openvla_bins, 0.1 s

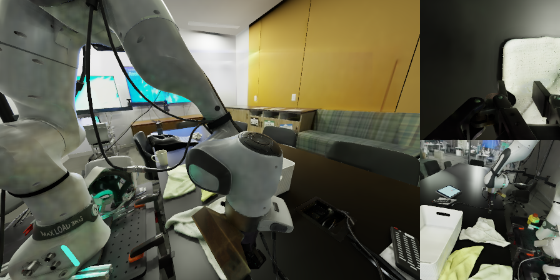R 71 310 368, -3 90 44, -55 -38 74, 35. Camera 509, -6 -95 -30

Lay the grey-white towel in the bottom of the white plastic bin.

128 139 133 128 128 128 101
